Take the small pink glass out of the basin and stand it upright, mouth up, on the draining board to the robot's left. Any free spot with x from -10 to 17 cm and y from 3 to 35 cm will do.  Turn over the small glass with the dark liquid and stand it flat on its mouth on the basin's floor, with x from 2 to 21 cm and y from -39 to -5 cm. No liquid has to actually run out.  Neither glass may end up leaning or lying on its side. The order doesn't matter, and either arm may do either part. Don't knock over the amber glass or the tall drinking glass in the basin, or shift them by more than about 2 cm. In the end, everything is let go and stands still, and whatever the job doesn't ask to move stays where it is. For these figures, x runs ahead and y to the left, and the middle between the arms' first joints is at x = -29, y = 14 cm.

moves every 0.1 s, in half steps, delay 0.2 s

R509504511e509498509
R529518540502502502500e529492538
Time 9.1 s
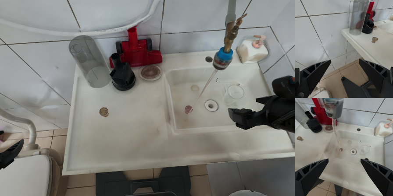C564 R563604295480583553594501534089e585548186 L387634281528559576594499466090e408635176

R558548575499508504500e556492574
R586590595495514505500e574500605
R606640597491518505500e582516624
R617688577486524502500e579538630
R616720540480526499500e570556623
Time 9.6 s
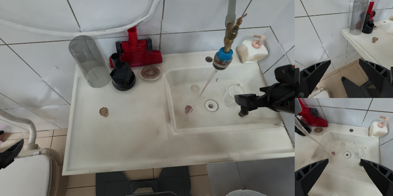C564 R581620314484582554597502526089e596550202 L387634281528559576594499466090e408635176

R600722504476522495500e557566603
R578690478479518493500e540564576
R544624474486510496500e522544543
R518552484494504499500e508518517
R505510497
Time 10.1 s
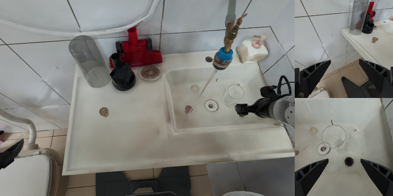C564 R603666317496590543600500508089e609560224 L387634281528559576594499466090e408635176

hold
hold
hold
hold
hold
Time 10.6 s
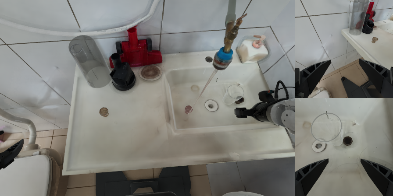C564 R604667316497590542600500508089e610562226 L387634281528559576594499466090e408635176

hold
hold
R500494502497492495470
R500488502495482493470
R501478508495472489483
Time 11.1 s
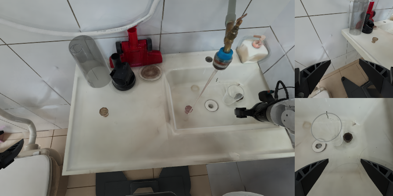C564 R604667316497591541600499510078e610562226 L387634281528559576594499466090e408635176

R503474506492468487500
R503470510492466487500
R503470510494466487500
R502470512494466487500
R502470512492464487500
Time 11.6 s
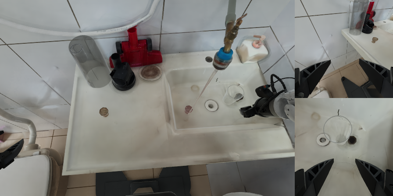C564 R604661317496594534592490539060e609560229 L387634281528559576594499466090e408635176

R504472517491464489500
R504474519493466489500
R505476521493466489500
R503478521493464491500
R505480525493464491500
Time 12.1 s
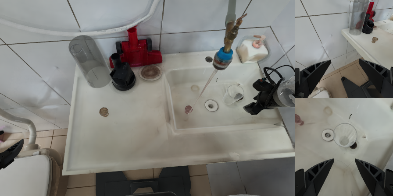C564 R604655321496597525573486567060e607557235 L387634281528559576594499466090e408635176

R504482527491464491500
R504486529491464491500
R506490529493464493500
R506494529493462495500
R508494529493464493500
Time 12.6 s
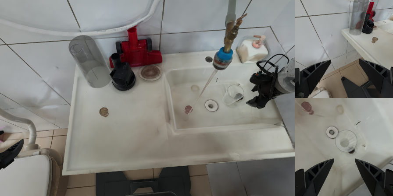C564 R604652327495598517545487588060e603554246 L387634281528559576594499466090e408635176

R506498531493464493500
R504504531493462495500
R507512525493464495500
R507516523492464497500
R506520517492464497500
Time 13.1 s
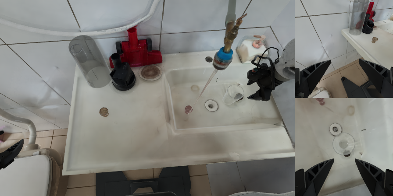C564 R605652334494599508512492599060e599555257 L387634281528559576594499466090e408635176

R506520513492468497500
R503514506494478497500
R505514505496480497500
R503516505496478499500
R503518505496478499500
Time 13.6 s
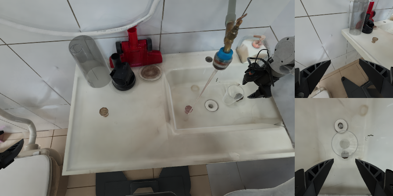C564 R605657337494600501485498599060e595558265 L387634281528559576594499466090e408635176

R503508505498486500500
R504508503
R504510503
R502512500
R502510500
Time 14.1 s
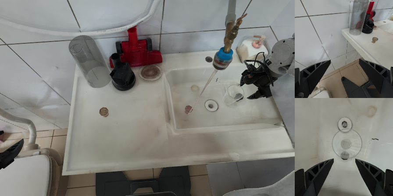C564 R606660337494600498475500597060e594560268 L387634281528559576594499466090e408635176

R502508500
R502508500
R502508500
R502508502
R502508502
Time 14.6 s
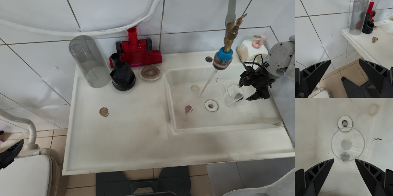C564 R606663337494600498475500597060e594561269 L387634281528559576594499466090e408635176

R502506500
R502506500
R502508500
R504506501
R502504500
